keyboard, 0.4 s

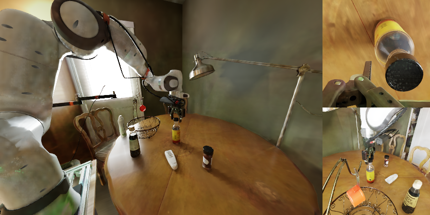R 95 279 623, -1 100 -1, -64 0 77, 74. Camera 466, -2 27 96, 100 6 0

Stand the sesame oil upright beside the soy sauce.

> f1 x1
